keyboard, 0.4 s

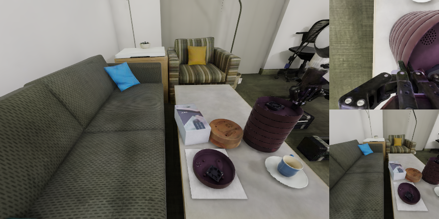R 571 330 493, -7 100 -1, -100 -7 0, 5. Camera 547, -2 55 83, 100 3 0

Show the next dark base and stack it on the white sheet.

> a5 r25 s2 j2 x5
